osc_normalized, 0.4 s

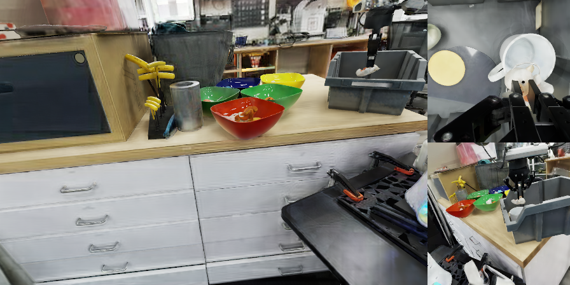R 391 -254 159, -10 1 -100, -49 87 6, 14. Camera -96 574 309, 82 -33 -48, -41 -91 -8

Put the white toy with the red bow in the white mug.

[-0.069, 0.007, -0.010, -0.030, 0.035, -0.019, 1.00]
